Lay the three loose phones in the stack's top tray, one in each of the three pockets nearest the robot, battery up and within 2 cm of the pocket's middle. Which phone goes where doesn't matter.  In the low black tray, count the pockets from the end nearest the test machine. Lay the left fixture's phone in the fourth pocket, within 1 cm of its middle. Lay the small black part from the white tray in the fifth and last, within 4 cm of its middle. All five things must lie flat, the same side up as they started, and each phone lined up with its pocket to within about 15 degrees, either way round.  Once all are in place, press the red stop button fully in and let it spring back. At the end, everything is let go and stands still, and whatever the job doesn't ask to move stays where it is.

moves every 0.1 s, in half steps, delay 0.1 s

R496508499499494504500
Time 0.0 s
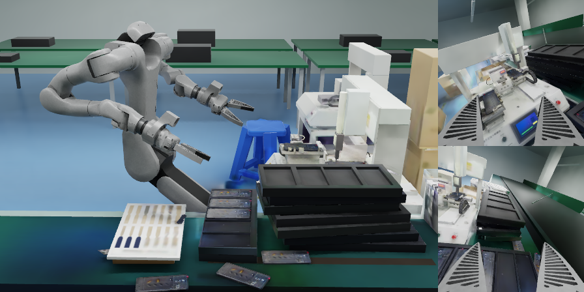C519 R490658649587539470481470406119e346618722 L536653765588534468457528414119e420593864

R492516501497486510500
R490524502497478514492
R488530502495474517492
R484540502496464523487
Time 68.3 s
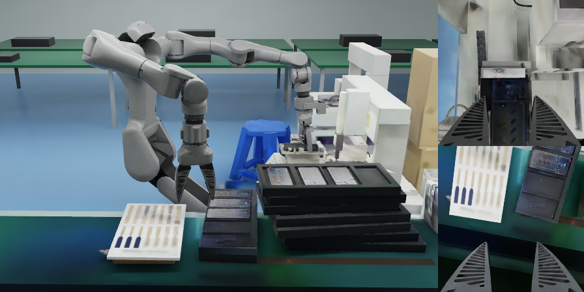C519 R483662580500600499598500518093e409565611 L608694777515599500499500400091e526576781

L504500501
L504500501
L504500501
L504500501
L504500501
L504500501
L504500501
L504500501
L504500501
L504500501
L503500501500500500469
L503500501500500500469
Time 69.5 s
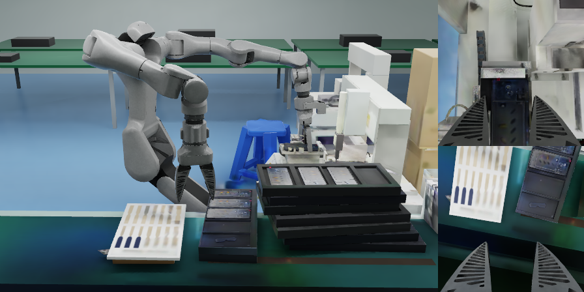C519 R483662580500600499598500518093e409565611 L608694778515599501499501400076e526576781

L500496494497500499485
L499496498500500500489
L497492499500500500489
L497492499500500500489
L499492498
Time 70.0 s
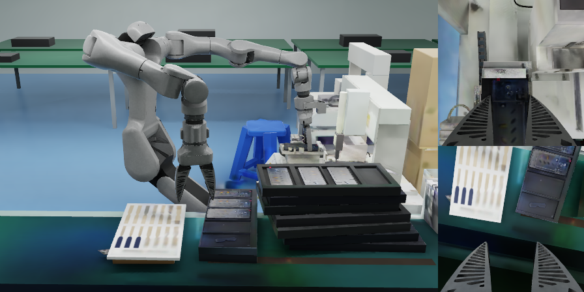C519 R483662580500600499598500518093e409565611 L608694778515599501499501400072e525576781

L500494500
L500494500
L502494499
L502494499
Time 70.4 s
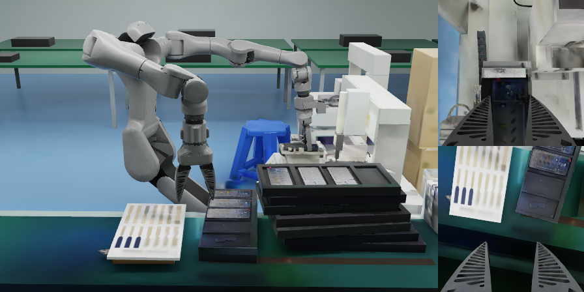C519 R483662580500600499598500518093e409565611 L607693778514599501498501400072e525575781

L502494499
L502496499
hold
hold
hold
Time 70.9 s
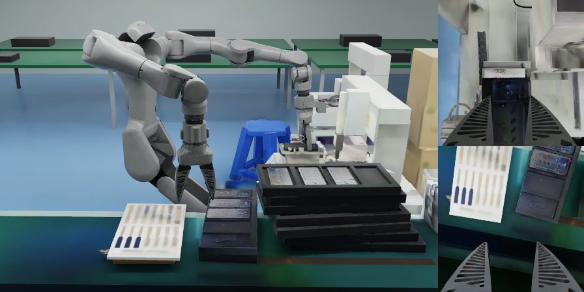C519 R483662580500600499598500518093e409565611 L607693777514599501499501400072e525575780

L500492500
L500484500
L500470500
L501462502
L500446500
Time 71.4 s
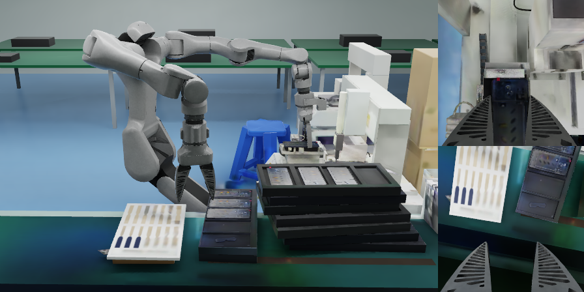C519 R483662580500600499598500518093e409565611 L608688778514599501499501400072e525573779

L499436498
L501436496e495468493
L501440496e499462522
L500464494
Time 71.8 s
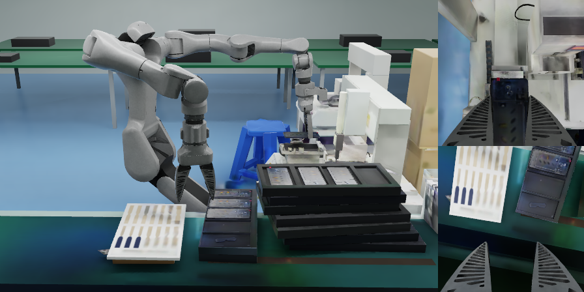C519 R483662580500600499598500518093e409565611 L608676777514599501499501400072e525568777

L500486500
hold
L497502499
L497502497
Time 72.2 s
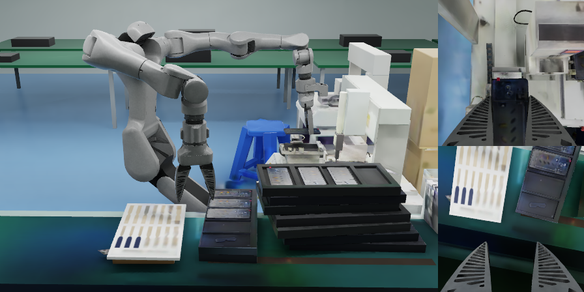C519 R483662580500600499598500518093e409565611 L608674778514599501499501400072e525566779

L497502497
L499500496
hold
hold
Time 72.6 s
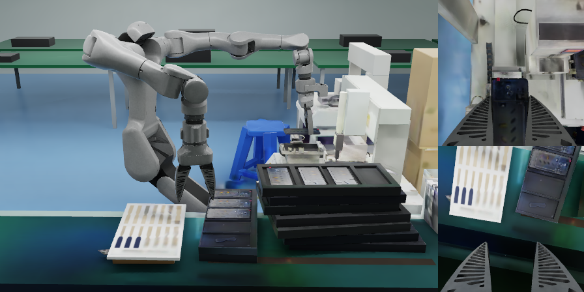C519 R483662580500600499598500518093e409565611 L608674778514599501499501400072e525566779

hold
hold
L485498499
L474496499501500508490
L483498506
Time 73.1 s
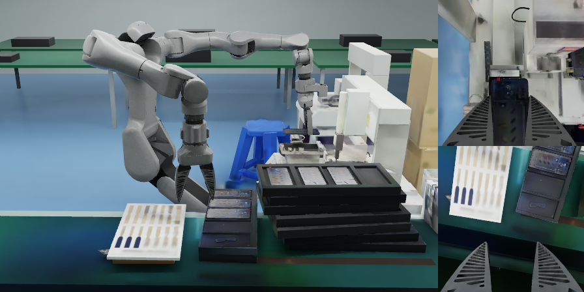C519 R483662580500600499598500518093e409565611 L605674776512599500498500400072e525566780

L495500508
L499500504
L501500504
L501502504
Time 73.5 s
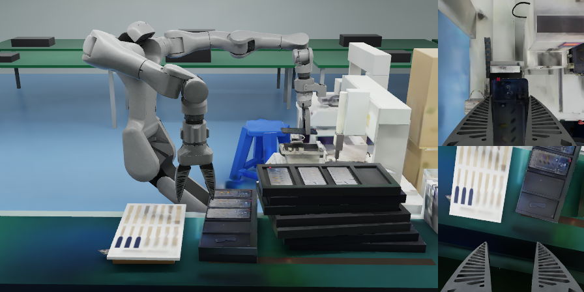C519 R483662580500600499598500518093e409565611 L604673777511599501498501400072e525565782

L501502504
L503500503
hold
hold
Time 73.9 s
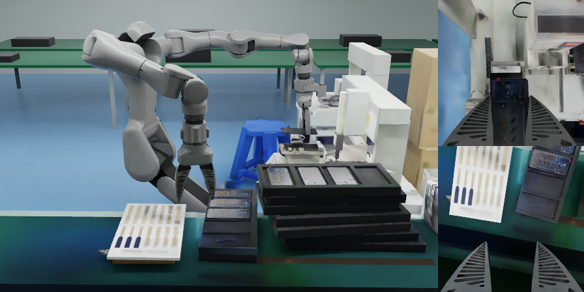C519 R483662580500600499598500518093e409565611 L604673777511599501499501400072e525565782

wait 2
L486498492
L477498483498502505490
L479500489499502498490e490458629
L479498490e485450640
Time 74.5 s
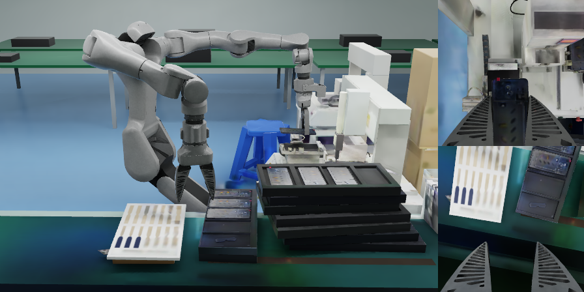C519 R483662580500600499598500518093e409565611 L602674775509600501497501400072e524563788

L474492486498498494490e480450620
L460490478e477456589
L459488470497500497490
L440492454494500496490
